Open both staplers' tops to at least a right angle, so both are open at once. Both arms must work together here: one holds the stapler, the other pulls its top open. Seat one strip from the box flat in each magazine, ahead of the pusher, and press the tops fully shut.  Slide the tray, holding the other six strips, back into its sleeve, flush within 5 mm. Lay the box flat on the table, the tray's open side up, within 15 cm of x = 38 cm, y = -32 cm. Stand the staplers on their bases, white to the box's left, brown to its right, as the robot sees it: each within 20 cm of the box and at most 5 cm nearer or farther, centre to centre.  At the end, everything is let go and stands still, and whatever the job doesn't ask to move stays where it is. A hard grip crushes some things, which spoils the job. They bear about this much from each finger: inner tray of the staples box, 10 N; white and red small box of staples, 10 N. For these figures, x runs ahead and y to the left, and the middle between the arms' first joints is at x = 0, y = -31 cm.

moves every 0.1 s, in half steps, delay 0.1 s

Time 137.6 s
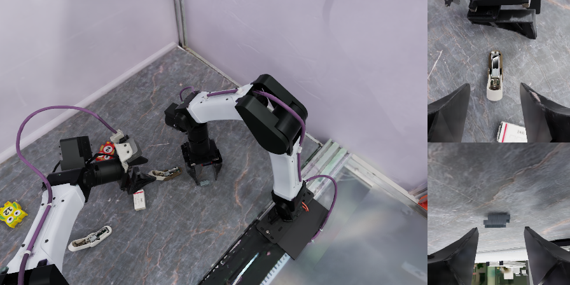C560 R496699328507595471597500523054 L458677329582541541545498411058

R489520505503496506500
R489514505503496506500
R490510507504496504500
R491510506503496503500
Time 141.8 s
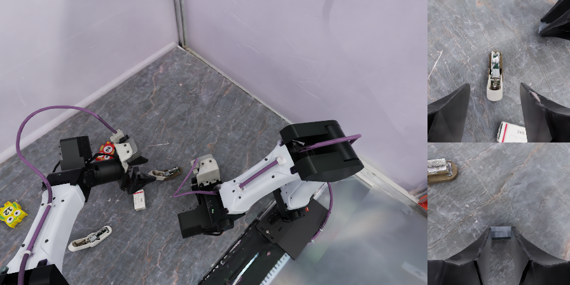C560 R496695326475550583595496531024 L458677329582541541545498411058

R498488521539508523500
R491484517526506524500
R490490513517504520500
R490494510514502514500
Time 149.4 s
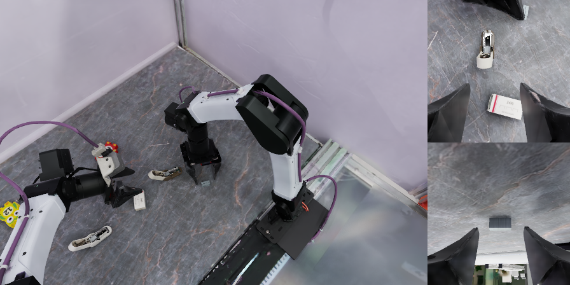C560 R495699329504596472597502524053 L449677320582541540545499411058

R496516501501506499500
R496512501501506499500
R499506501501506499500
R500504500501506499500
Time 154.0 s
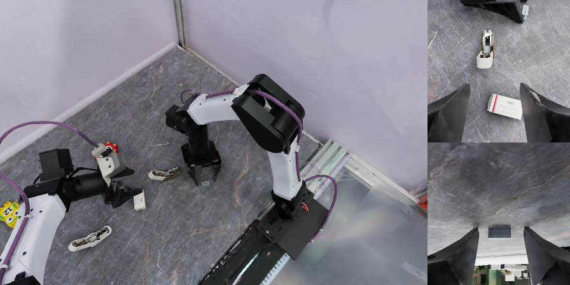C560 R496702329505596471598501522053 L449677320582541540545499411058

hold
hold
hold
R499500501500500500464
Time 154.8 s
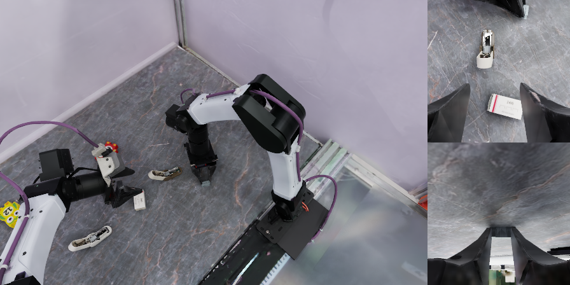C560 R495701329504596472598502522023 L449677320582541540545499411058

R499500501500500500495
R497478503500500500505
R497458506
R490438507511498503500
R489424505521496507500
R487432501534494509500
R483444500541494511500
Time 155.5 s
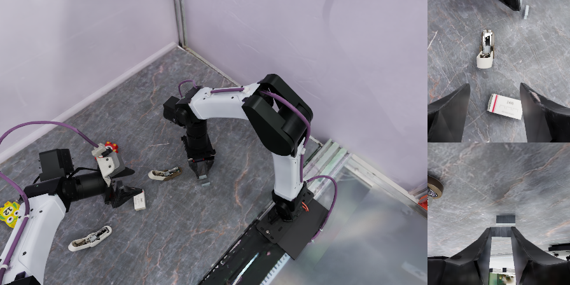C560 R493694332499598478597506522023 L449677320582541540545499411058

R480462500545492509500
R479474504548494509500
R479486510549496511500
R474488514552498514500
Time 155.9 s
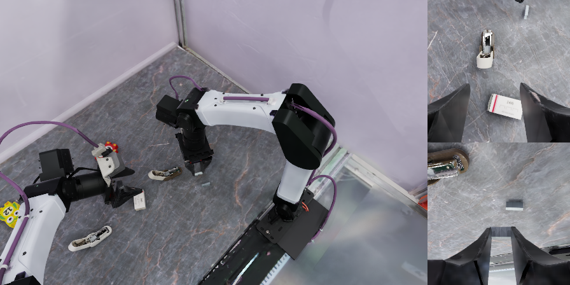C560 R490686331493600498596508528023 L449677320582541540545499411058

R470488518555498516500
R467488521556498518500
R464488523558498519500
R461490526558498519500
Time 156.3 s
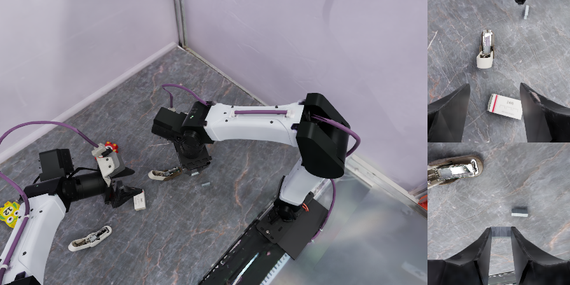C560 R487684330485597520594507534023 L449677320582541540545499411058

R460490528559498521500
R459490526560500522500
R457490528560500525500
R454488528562500526500
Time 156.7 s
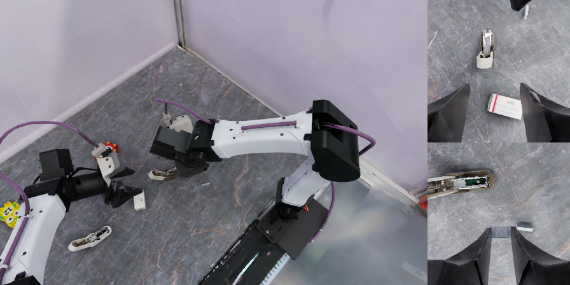C560 R483683331477588541591505541023 L449677320582541540545499411058

R453488529560500528500
R453488529562500529500
R449492527562500529500
R449494527559498529500
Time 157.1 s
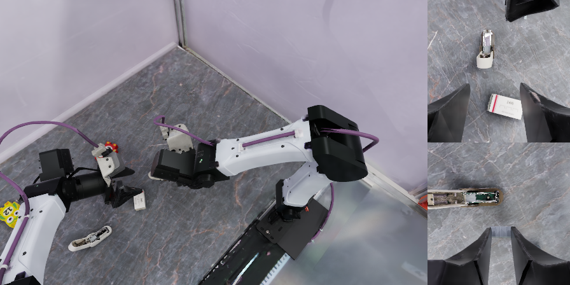C560 R479685332467574559589503545023 L449677320582541540545499411058

R453490526549500525500
R464498523536502518500
R471502519528504512500
R480508514522502509500
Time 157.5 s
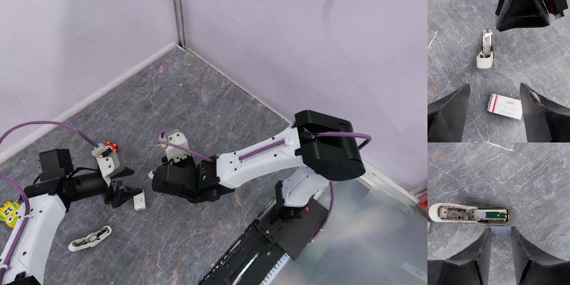C560 R474686334459558570588504547023 L449677320582541540545499411058

R486514511518502505500
R491516508517500503500
R490516507517500503500
R491516506516500502500
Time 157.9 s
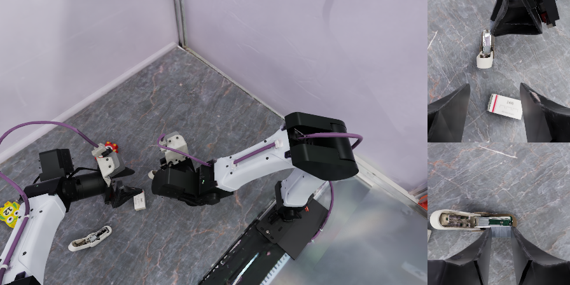C560 R472688335458554573588504548023 L449677320582541540545499411058

R493510504513502502500
R494504506511502500500
R497502506511502500500
R499502504511502500500
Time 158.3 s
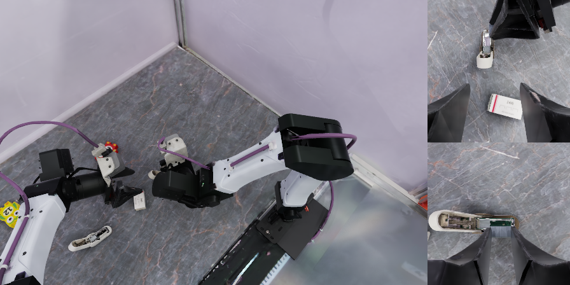C560 R471689336457552574588504548023 L449677320582541540545499411058

R500504503510502499500
R500506503510502499500
R503506503509500497500
R503502503
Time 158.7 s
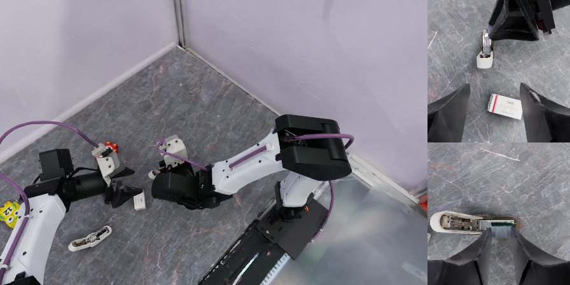C560 R471689336457550575588503548024 L449677320582541540545499411058

hold
R499496501
hold
hold
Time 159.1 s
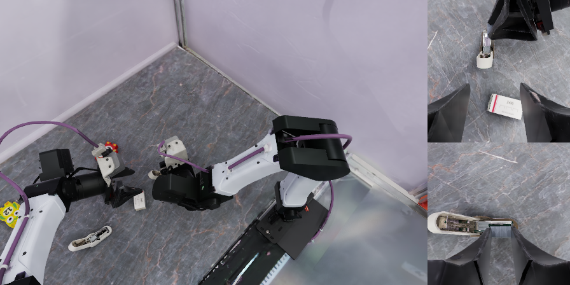C560 R471689336458548577588502548024 L449677320582541540545499411058

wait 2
R499508501497502500500
R497514503
R497516503
R496518504499504501500
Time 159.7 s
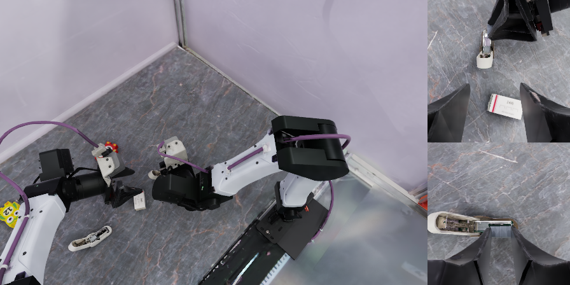C560 R471690336458548577588501548024 L449677320582541540545499411058

R494516503
R496516504
R497514506
R497510506
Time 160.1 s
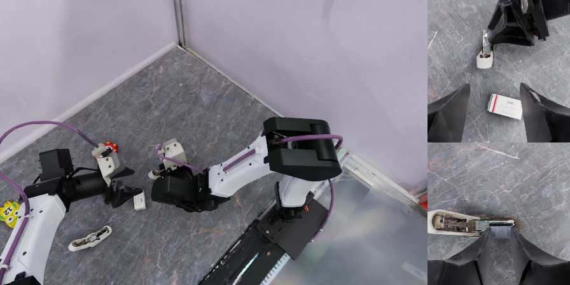C560 R471692336458549577588500548024 L449677320582541540545499411058

R497506503
R497504503
R500504503
R500504503
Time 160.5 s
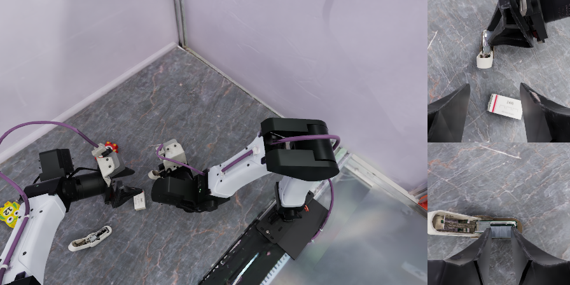C560 R470693336458548577588501548024 L449677320582541540545499411058

R501504501
R501504501
R501504501
R503504503
hold
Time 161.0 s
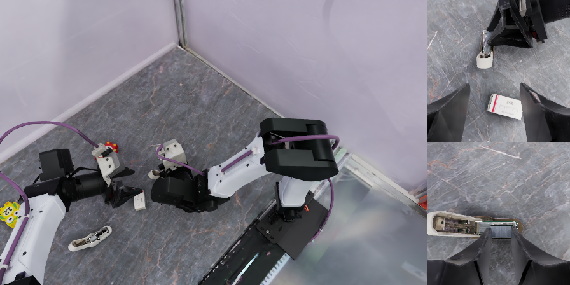C560 R470693336458548577588501547024 L449677320582541540545499411058

hold
hold
hold
R501502504
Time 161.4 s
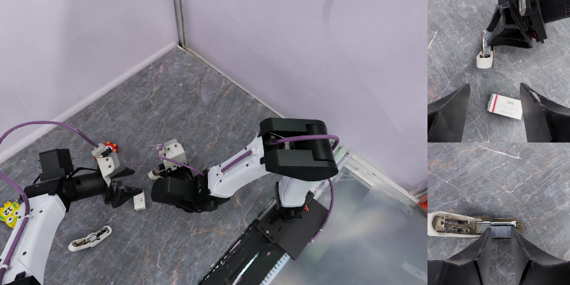C560 R470693337458548577588502547024 L449677320582541540545499411058

R503504506499498499500
R500504506
R497502506
R493502504499494499500
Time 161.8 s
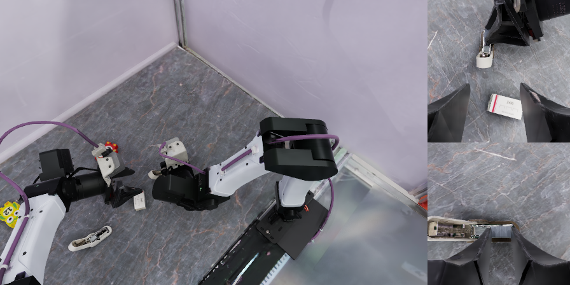C560 R471693338459548578589503545024 L449677320582541540545499411058

R491502503500494497500
R492502500500492497500
R493502496499492496500
R493500496499492496500
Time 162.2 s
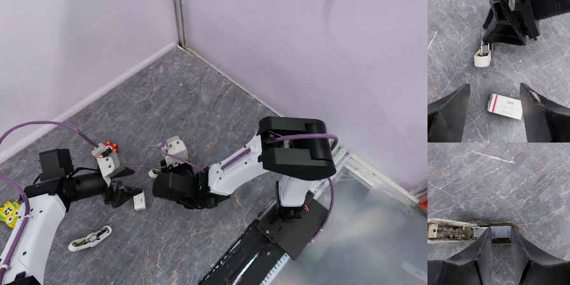C560 R470694339459547578589503545024 L449677320582541540545499411058

R493500496499492496500
R494500494499494496500
R494500494499494499500
R494500494
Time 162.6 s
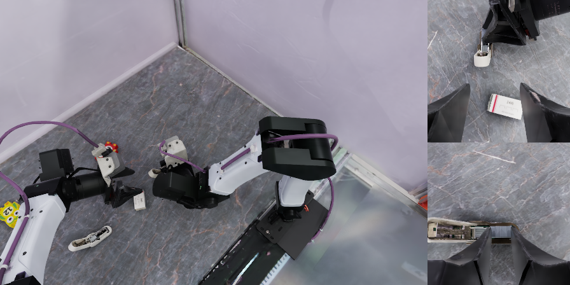C560 R470694339459548578589502546023 L449677320582541540545499411058

R496500496
R496500496
R496500496
R496500496
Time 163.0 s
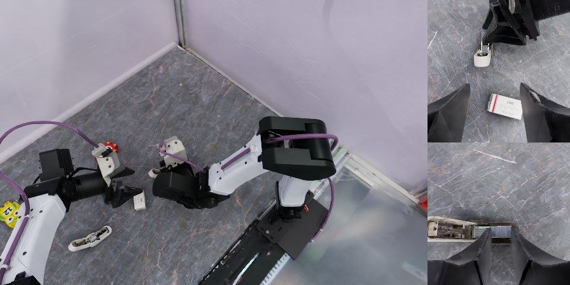C560 R470694339459548577588501547024 L449677320582541540545499411058

R496500496
R496500496
R497500497
hold
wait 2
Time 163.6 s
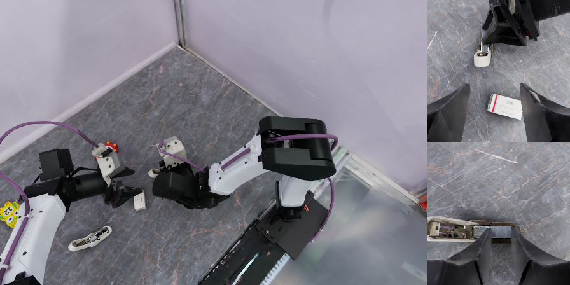C560 R470694339458548577588501547024 L449677320582541540545499411058

hold
hold
R500500500500500500514
R500500500500500500508
R501500499500500500505
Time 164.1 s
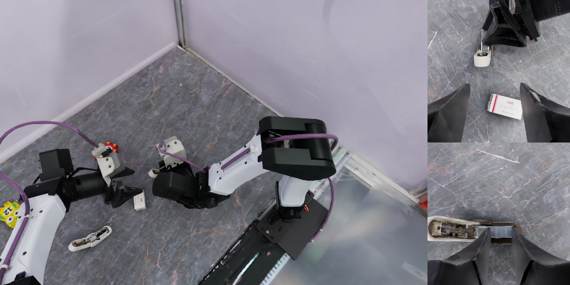C560 R470694339457548577588502547029 L449677320582541540545499411058

hold
R504502501
R506502503
R506500503
R504492501
R504484501
R506470500500500497508
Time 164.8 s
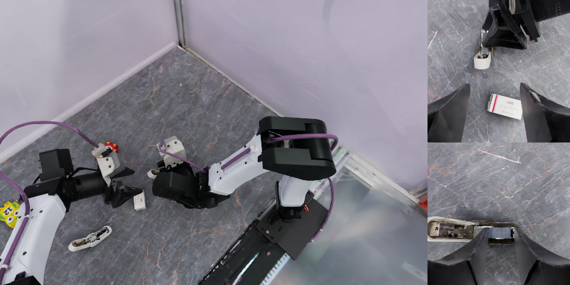C560 R469694339457548576588503548031 L449677320582541540545499411058

R506456503501502499508
R504438504503502500522
R500426506504502501516
R496436507503504503511
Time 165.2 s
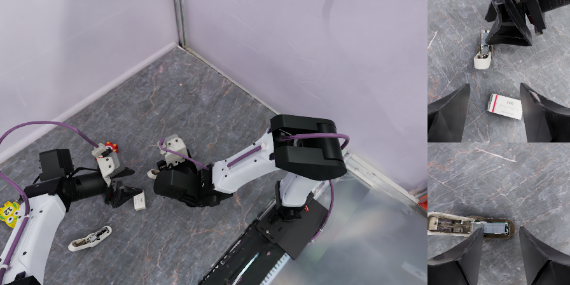C560 R471690338457550575587501549048 L449677320582541540545499411058

R496454507
R496474507
R497482508
R493480507506504503500
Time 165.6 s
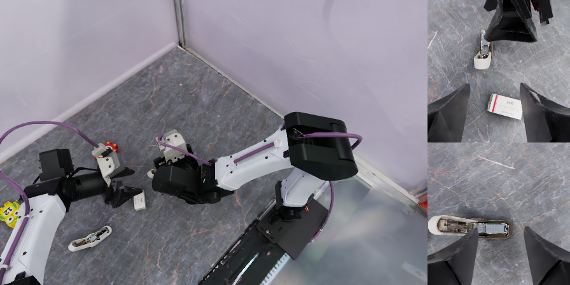C560 R472686338458551575587501549054 L449677320582541540545499411058

R491478508504504504500
R494482508504504504500
R498488507506504503500
R501492507
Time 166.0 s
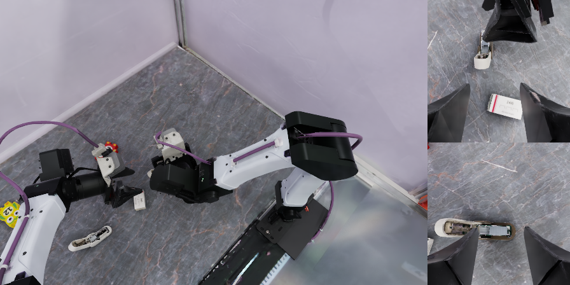C560 R470684338457550575587502549054 L449677320582541540545499411058

R503494506
R501496504
hold
hold
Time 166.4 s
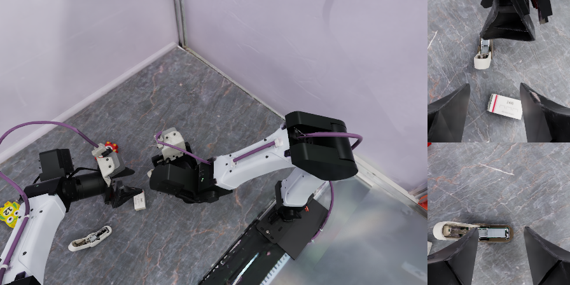C560 R471684339458549577588501547054 L449677320582541540545499411058

hold
hold
hold
R504498496489500497500 L478492480497490500500
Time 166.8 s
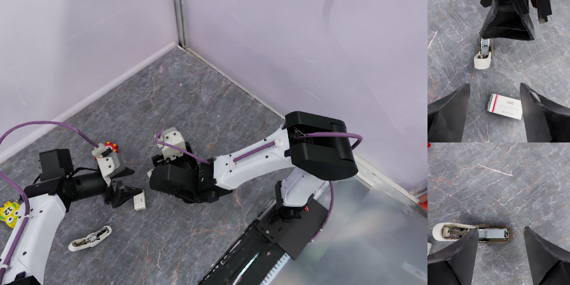C560 R471683339458548577588501547054 L449677320582541540545499411058

R511496495479500493500 L458482460494480500500
R517492492470502490500 L442472442493472501500
R521494488463502488500 L422450445500464506500
R527504482459500484500 L416440451506462509500
